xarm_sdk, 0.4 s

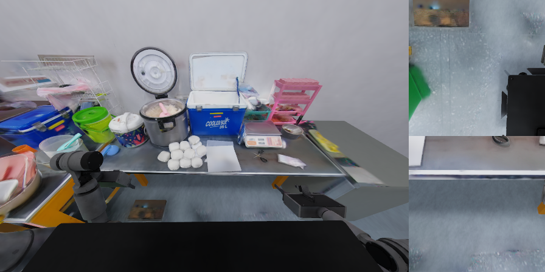R 407 -409 194, 81 -2 -59, -3 -100 0, 92. L 416 403 182, 23 1 -97, 1 -100 -1, 92. Base. Camera 139 -2 746, 77 -1 -64, -1 -100 0
right.set_servo_cartesian([406.7, -409.4, 193.6, 179.8, -53.7, -1.3])
right.set_gripper_position(850)
left.set_servo_cartesian([415.9, 402.6, 181.8, -179.2, -13.1, 0.1])
left.set_gripper_position(850)
base.move(0.0, 0.0, 0.0)

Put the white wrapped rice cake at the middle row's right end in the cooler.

right.set_servo_cartesian([406.7, -409.5, 193.7, 179.7, -53.7, -1.2])
left.set_servo_cartesian([416.0, 402.7, 182.0, -179.2, -13.1, 0.1])
base.move(14.9, -12.4, 0.4)
